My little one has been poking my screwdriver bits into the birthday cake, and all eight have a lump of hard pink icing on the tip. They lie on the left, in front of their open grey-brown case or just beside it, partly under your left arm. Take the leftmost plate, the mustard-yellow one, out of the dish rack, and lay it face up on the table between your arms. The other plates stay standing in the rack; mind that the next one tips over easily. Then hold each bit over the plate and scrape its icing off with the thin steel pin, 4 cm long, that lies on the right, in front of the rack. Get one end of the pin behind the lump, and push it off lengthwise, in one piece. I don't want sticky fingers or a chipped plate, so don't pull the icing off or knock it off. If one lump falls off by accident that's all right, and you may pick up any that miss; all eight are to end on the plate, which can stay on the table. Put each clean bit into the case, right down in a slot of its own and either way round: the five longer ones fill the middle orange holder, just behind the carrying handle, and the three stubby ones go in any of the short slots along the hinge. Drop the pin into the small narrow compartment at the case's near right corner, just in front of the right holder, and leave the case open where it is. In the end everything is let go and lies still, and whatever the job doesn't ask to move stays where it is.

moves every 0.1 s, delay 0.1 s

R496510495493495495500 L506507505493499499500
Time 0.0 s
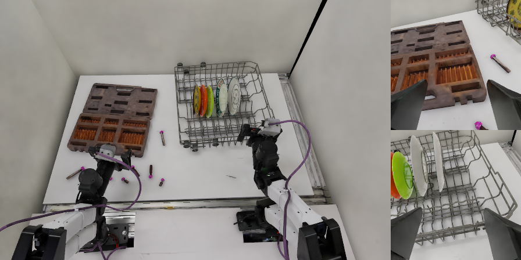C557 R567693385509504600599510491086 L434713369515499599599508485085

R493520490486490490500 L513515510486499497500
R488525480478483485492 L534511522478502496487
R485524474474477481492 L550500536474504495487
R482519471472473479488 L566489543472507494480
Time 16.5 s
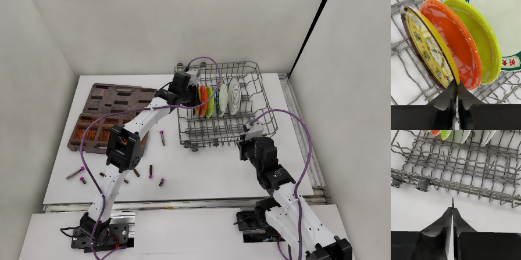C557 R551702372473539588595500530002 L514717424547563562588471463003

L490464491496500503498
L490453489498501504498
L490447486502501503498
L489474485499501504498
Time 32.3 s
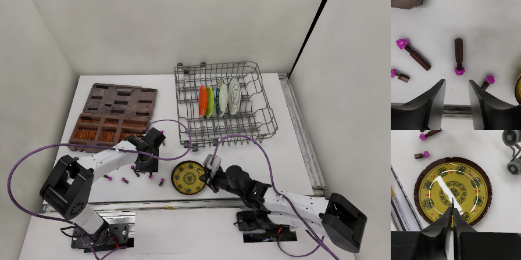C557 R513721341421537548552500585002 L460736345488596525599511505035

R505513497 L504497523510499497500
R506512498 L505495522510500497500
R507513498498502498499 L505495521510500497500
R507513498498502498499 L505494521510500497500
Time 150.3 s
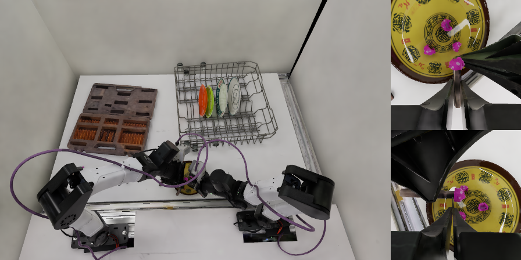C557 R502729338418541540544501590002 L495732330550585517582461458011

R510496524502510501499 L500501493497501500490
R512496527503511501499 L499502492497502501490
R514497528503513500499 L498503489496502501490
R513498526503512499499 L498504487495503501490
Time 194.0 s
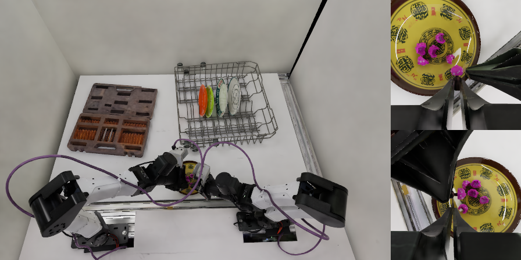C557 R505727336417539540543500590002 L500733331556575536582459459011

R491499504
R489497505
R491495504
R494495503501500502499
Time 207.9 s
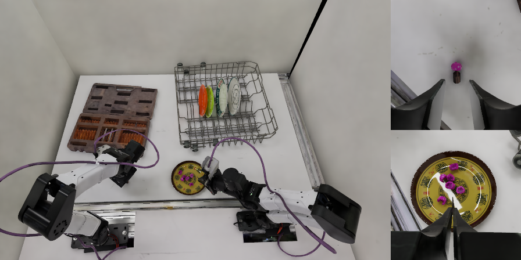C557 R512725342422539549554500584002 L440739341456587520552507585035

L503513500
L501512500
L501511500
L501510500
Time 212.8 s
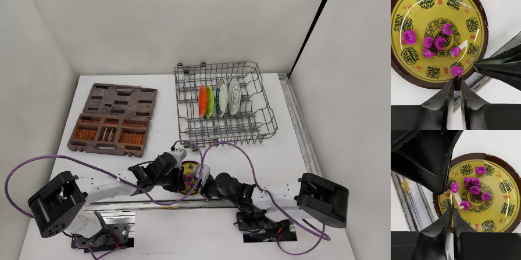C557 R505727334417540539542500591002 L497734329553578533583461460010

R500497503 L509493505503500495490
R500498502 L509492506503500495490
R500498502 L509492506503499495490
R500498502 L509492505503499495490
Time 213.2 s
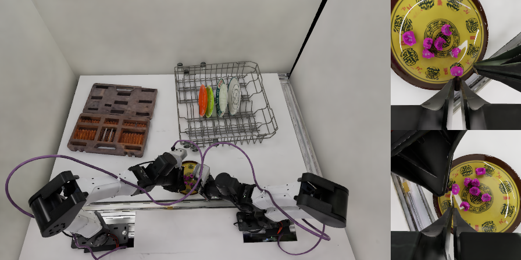C557 R505727334417540539542500591002 L497734329553578533583461460010

R501499502 L508493505503500496490
L506495503502500497490
R502502501 L504497502
R503503500 L502499501
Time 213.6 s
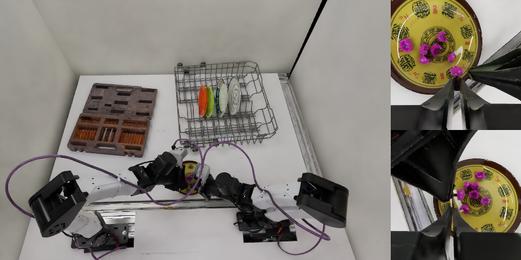C557 R504726335416538539542500591002 L499733331555576535582459459010

R503504499
R503504499
R503504499
R503504499
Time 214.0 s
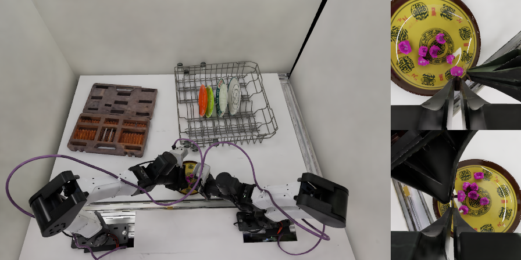C557 R504726335416538540543500590002 L500733331556575535581459459010

R502503499
R501502499
hold
hold
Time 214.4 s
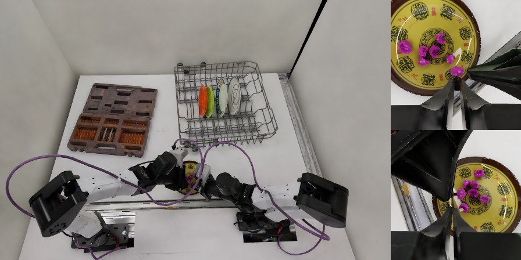C557 R505727335416538540543500590002 L500733331556575535581459459010

R499499502
R497498504500501500499
R495498505
R493499505
R490497505
R488492506502500504499
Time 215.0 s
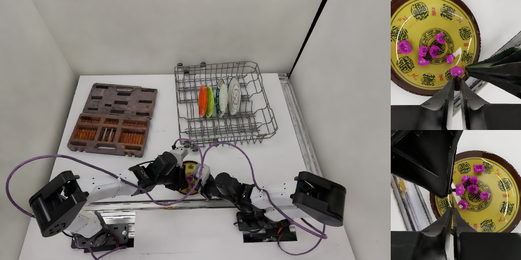C557 R505729335418542539543500590002 L500733331556575535581459459010

R487489506502500505499
R487487507502500505499
R489488506502500504499
R490488505502500504499
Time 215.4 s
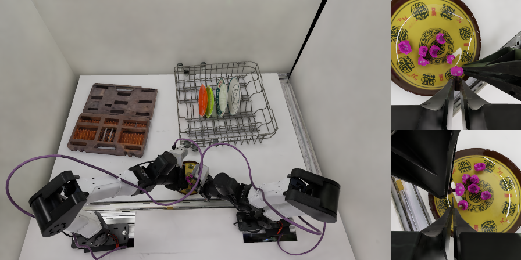C557 R505731336419542540544500590002 L500733331556575535581459459011

R491488507502501504499
R492488509502501504499
R493488511502502503499
R494488512502503503499
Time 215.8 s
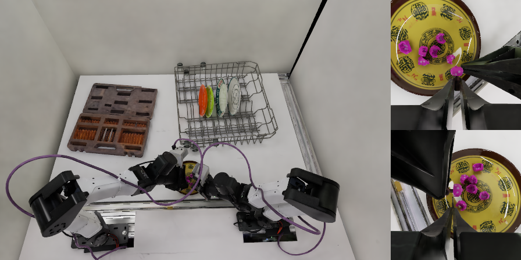C557 R505731337419542540545500590002 L500733331556575536582459459010

R496488515502504503499
R497488517502505503499
R499488519502506503499
R499488519502506503499
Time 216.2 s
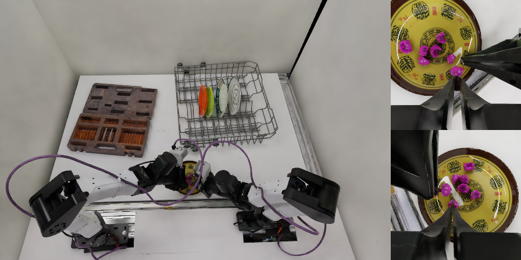C557 R507731340421542544549500587002 L500733331555575535582459459010

R499488519502506503499
R499488519502506503499
R500488519502506503499
R500488519502506503499
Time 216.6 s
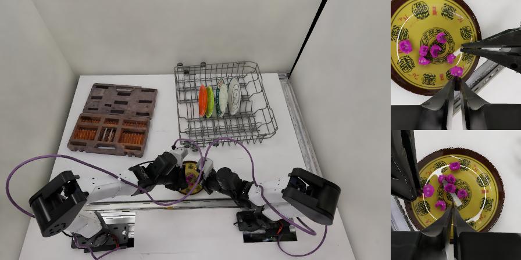C557 R509731344423542549554500584002 L500733331555575535582459459011

R498488515502504503499
R497488514502504503499
R497488513502503503499
R497488514502503503499
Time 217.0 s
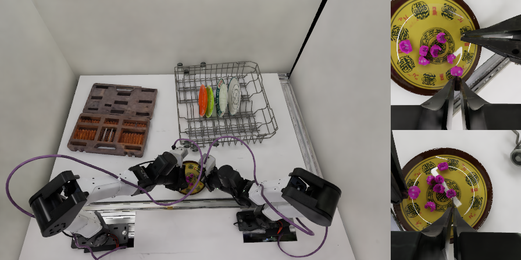C557 R511731347426542552558500582002 L500733331555575535582459459010

R496488512502503503499
R496488511502502503499
R496488512502503503499
R497488513502503503499
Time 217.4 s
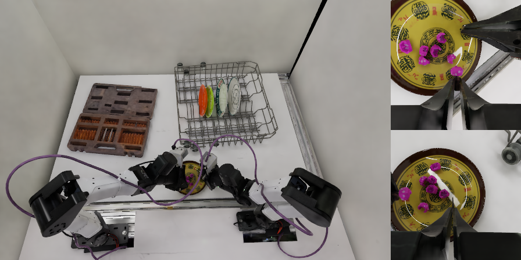C557 R513731349428542555561500580002 L500733331555575535582459459011

R496488512503503503499
R494488509503501503499
R493488507503501503499
R492488507502500503499
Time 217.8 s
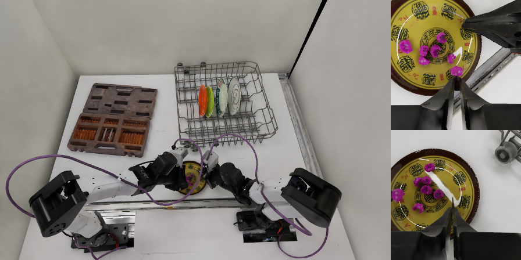C557 R513731350429542556562500578002 L500733331555575535582459459011

R492488507502500503499
R492488507502500503499
R493490506502500502499
R496494504
R499498501
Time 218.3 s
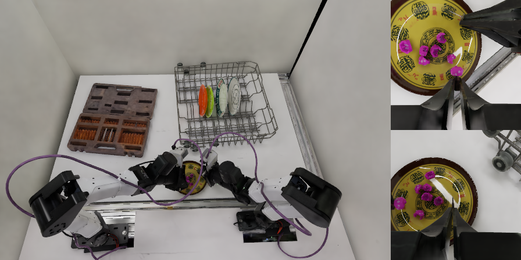C557 R512728352428539557563500578002 L500733331555575535582459459011

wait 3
R502503493499498499499
R503506487498497497499
R503505478498494497499
R504506471497492496499
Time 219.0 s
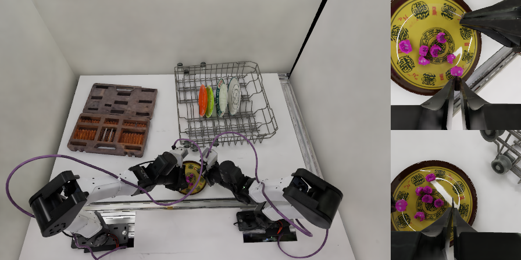C557 R511727351427538557561500579002 L500733331555575535582459459010

R501506465497490497499
R501509462497489496499
R498513463497488496499
R496515467497489496499
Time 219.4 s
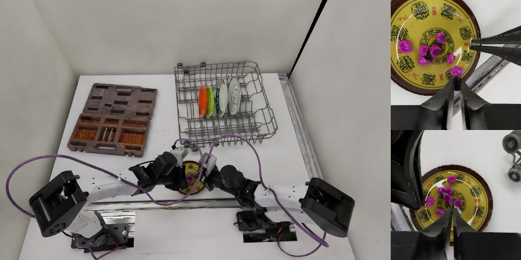C557 R508722342419535548551500586002 L500733331555575535582459459011

R497515475498491496499
R498514478498492496499
R499512482498494497499
R499511484499495498499
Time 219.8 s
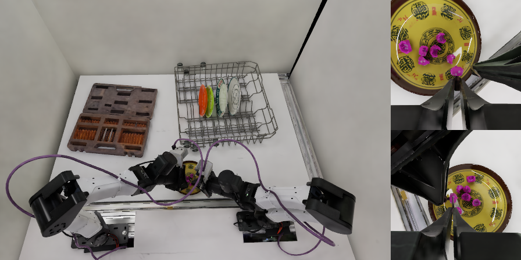C557 R505722337416535541544500590002 L500733331555575535582459459010

R501511491499497498499
R502511498499500498499
R503509501
R503509501
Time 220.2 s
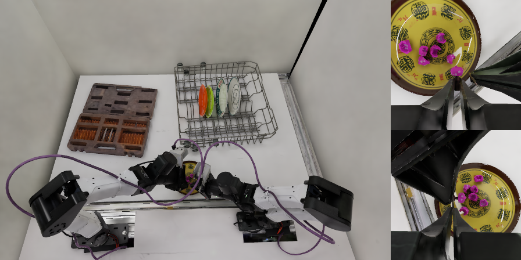C557 R504724335416537539542500591002 L500733331555575535582459459011

R503507502499501499499
R504508501
R505509499499501498499
R504508498
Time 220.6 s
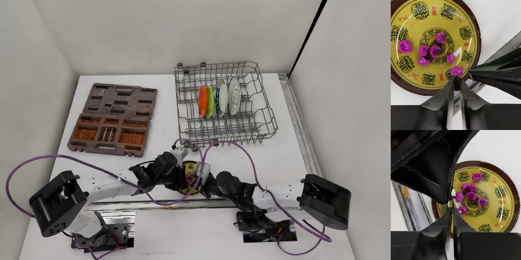C557 R504725336416537540543500590002 L500733331555575535582459459010

R504508497
R504508497
R504507498
R504507498
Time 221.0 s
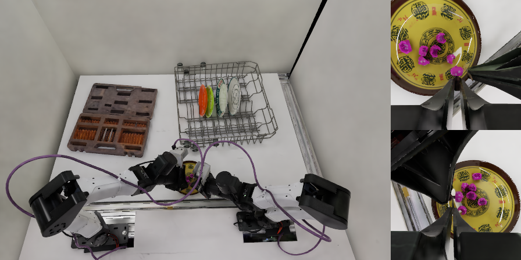C557 R504725336416538540543500590002 L500733331555575535582459459011

R504507498
R504507498
R504506498
R503504498
R501501499
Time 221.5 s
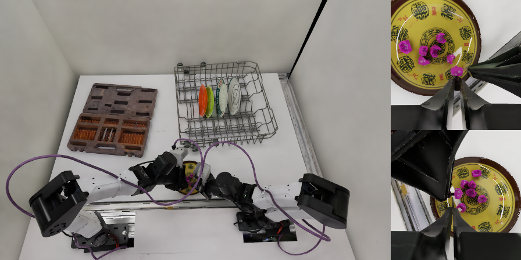C557 R505726336417539540544499590002 L500733331555575535582459459010

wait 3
R496498498500498501499
R493496497
R492497499
R492497501
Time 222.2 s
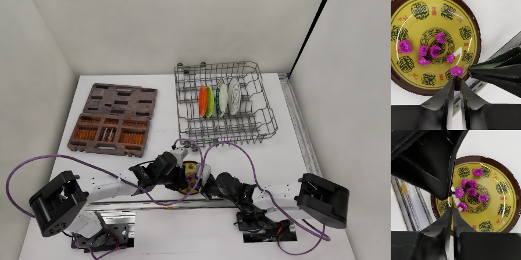C557 R505727335417539539542499591002 L500733331555575535582459459011

R491497504
R489494505
R488493506501500504499
R487491506501500504499
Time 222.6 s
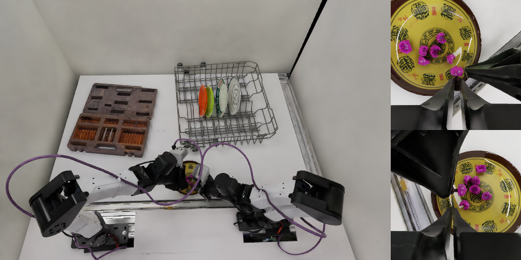C557 R505730335418542539542499591002 L500733331555575535582459459010

R488491506501500504499
R490491505501500503499
R490490505501500503499
R491490505501500503499
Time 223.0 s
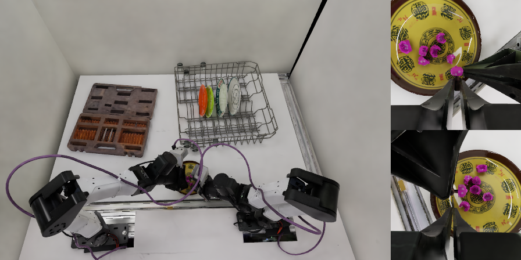C557 R504730335418542539542499591002 L500733331555575535582459459010

R491490505501500503499
R491490505501500503499
R491490505501500503499
R491490505
R492491504
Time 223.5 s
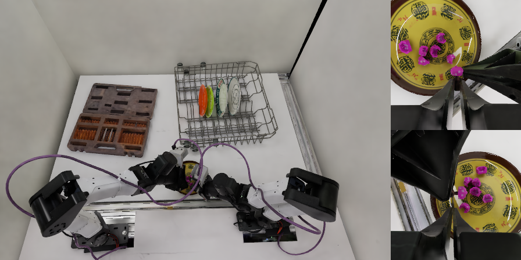C557 R504730335417541539542499591002 L500733331555575535582459459010

R494493503
R495493502
R495493502
R496493502
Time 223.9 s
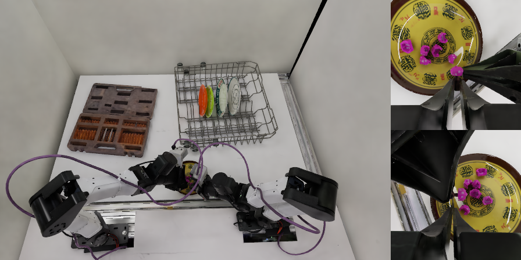C557 R503730335418541539542499591002 L499733331555576536582460460010

R497494502 L501499499
R498495501 L502498499
R498496501 L502498499
R498496501 L502498499
R498496501 L502498499
R498496501 L502498499
R498496501 L502498499
R498496501 L502498499
R498496501 L502498499
R498496501 L502499499
R498496501 L502499499
R498496501 L502499499
R498496501 L502499499
R498497501 L501499499
R499497502 L501499499
R499497504500501501499 L501499499
R499497504 L501499499
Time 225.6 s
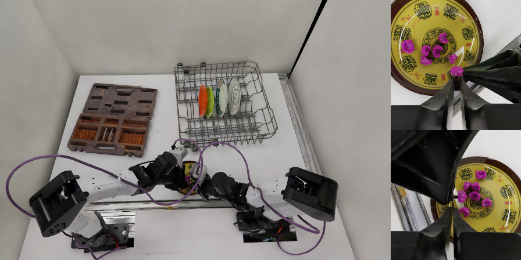C557 R503729336417540539543499591002 L499733331554576536582460460010

R500497504 L501499498
R500498503 L501500498
R500498503 L501500497
R500498504500502501499 L501500497
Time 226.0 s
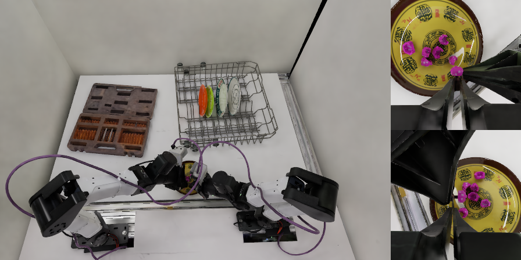C557 R503729336417540539543500590002 L499733332555575537582460460010

R501498505 L501500496
R502498508501503500499 L501500496
R503499510501505500499 L501500496
R505499514501506500499 L500500496
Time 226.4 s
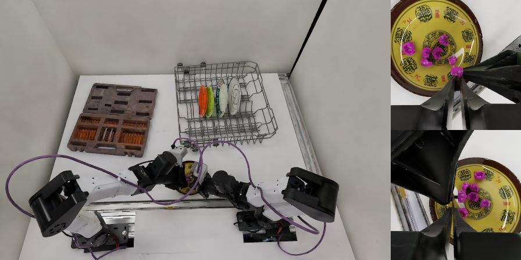C557 R503729337417540539542501591002 L499733332555575537582459460010

R507499518501508500499 L500501495
R510499521501510500499 L500501495
R512501523501511499499 L500502494
R514504522501511498499 L498504493
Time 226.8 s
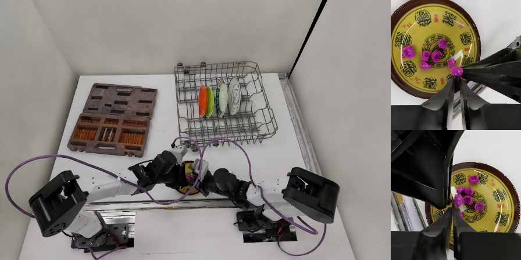C557 R503727339417538540544502590002 L500732333556573538582459460010

R516505524501512497499 L498505492498502502490
R519507526501514496499 L497506489497502503490
R521508527501515495499 L497507487496503503490
R520509525501515495499 L496508485495503503490
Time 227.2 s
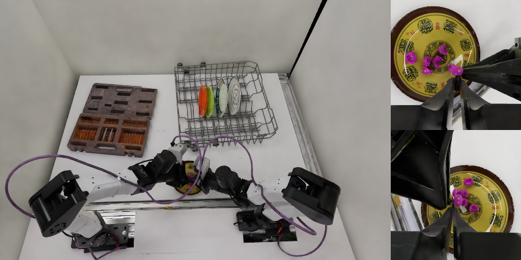C557 R503726341416536541545504589002 L501731335556572542582459460010

R522511526501515494499 L495509483494504504490
R523512527501516493499 L495511481493504504490
R524513528501517493499 L494512480493505504490
R525514529501518492499 L494513479492505505490
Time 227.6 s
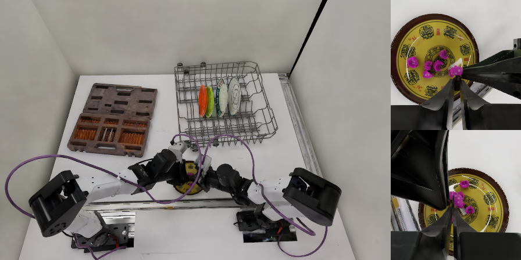C557 R504724343416534542547505588002 L502730337556570544582459461010

R527515529500518492499 L494514477492505505490
R528516530500519492499 L494514476491506505490
R528517528500518491499 L493515475491506505490
R527518525501518490499 L493516473490506506490
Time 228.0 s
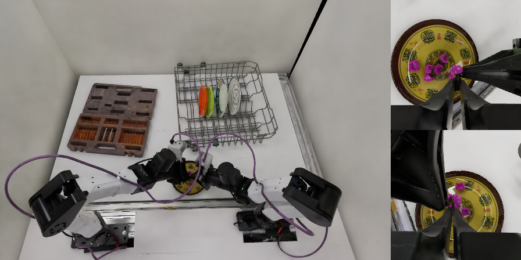C557 R504724345416533544548506588002 L502729339556569546582459461010

R527518525501518490499 L493517472490507506490
R527518524501518490499 L493517472490507506490
R527519524501518490499 L493517472490507506490
R527519524501518490499 L493517472490507506490
R527519524501518490499 L493517472490507506490
R527519524501518490499 L493517472490507506490
R528518526501518490499 L493517472490507506490
R529519528501519490499 L493517472490507506490
R531519530500520490499 L493517472490507506490
R532519532501521490499 L493517472490507506490
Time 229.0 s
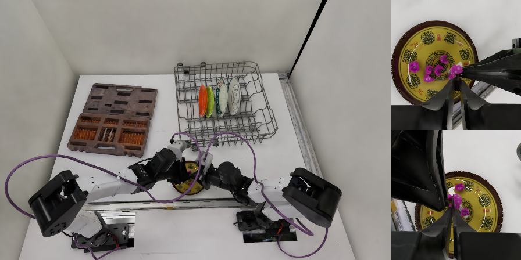C557 R504723345416532544548506588002 L502729339557568546582459461010

R532519531500521489499 L492518471489507506490
R534520532501522489499 L492519470489507507490
R535521533500523488499 L492519469489507507490
R535522532500523488499 L492520468488508507490
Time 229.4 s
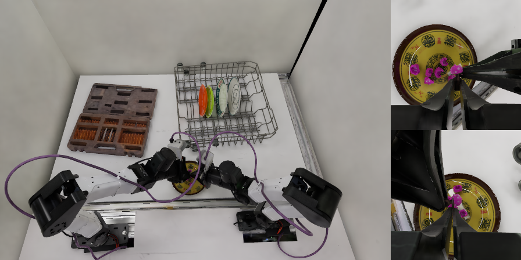C557 R504723346416531544548507587002 L502729340557567548582458461010

R535522531500523488499 L491521467488508507490
R535523531500522488499 L491521466488508507490
R535523530500522487499 L491521466488508507490
R535523530500522487499 L491522466488508507490
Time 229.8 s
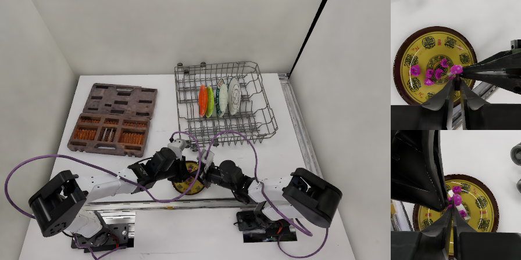C557 R505722347416531544548507587002 L503728341557567548582458461010

R535524530500522487499 L491522466487508508490
R534524530500522487499 L491522466487508508490
R534524530500522487499 L491522466487508508490
R534524529500522487499 L491522465487508508490
R533525527500522487499 L490523463487508508490
R533526525500522487499 L489524461487508508490
R532527522500522487499 L488526458487508508490
R531529520500522487499 L487527455487508508490
R531529517500522487499 L486528453487508508490
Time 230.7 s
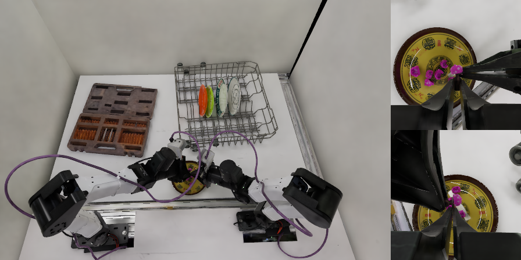C557 R505722347416531545549507587002 L503728341557567549582459461010

R531530515500522487499 L485528451487508508490
R533528517501522488499 L486527452487508507490
R535527519501522488499 L486526453487508507490
R536526522501522488499 L487525454488508507490
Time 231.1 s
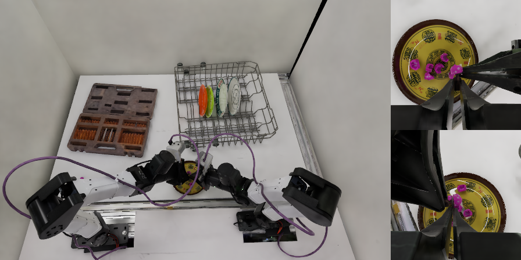C557 R503723344416532544549508587002 L501729338556567548582459461010

R538525524502523487499 L487525454488508507490
R538525525502523487499 L486525453488508507490
R539526526502523487499 L486526452487508507490
R539528527501524487499 L486527452486509508490
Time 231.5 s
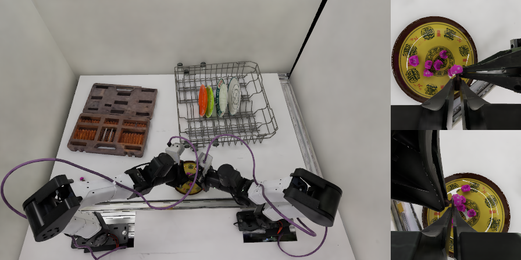C557 R503722343415531543547508588002 L501729337557566550582459461010

R540529528501524486499 L486528452486509508490
R540529528501524486499 L486529452485510508490
R540530528501524486499 L486529452485510508490
R540530529501524486499 L487529452485510509490
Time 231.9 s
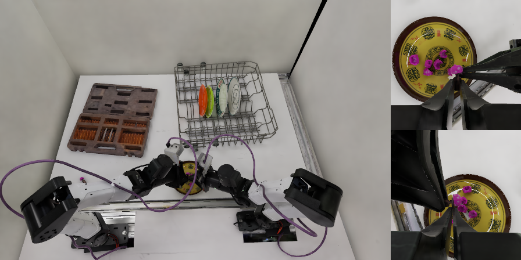C557 R503722342415530542547509588002 L501728336556565551582459461010

R541530529501524486499 L487530453485510509490
R541531529501524485499 L487530453485510509490
R541531529501524485499 L487530453484511509490
R541531529501524485499 L487530453484511509490
